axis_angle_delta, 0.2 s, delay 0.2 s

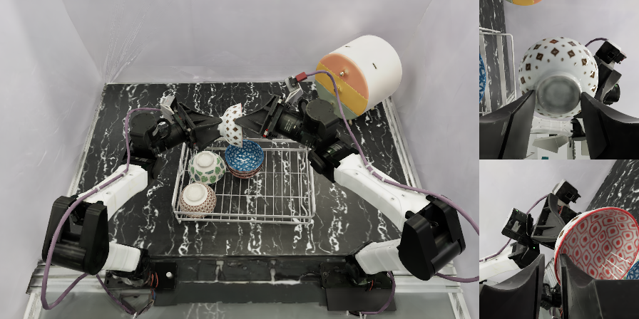R 305 12 334, 52 85 1, 50 -30 -81, 18. L 328 82 278, 54 -84 -2, 2 0 100, 50. Camera -194 8 960, 52 2 -85, 0 -100 -2

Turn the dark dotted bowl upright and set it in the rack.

right position: 0.0 0.0 0.0; rotation: 0.52 0.85 -0.02 0.1; gripper: 0.8
left position: 0.0 -0.1 0.2; rotation: 0.22 -0.92 0.32 0.3; gripper: 3.6
